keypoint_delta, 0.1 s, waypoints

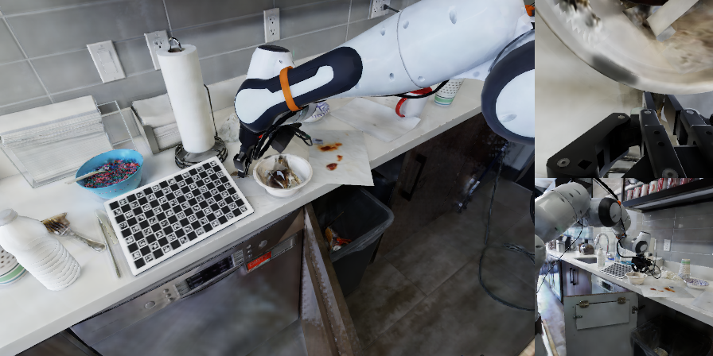R -95 511 623, -29 96 -1, -36 -12 -93, 16. Camera 530, -3 65 76, 100 5 0

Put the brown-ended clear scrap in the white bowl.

R498506501496498485507502515
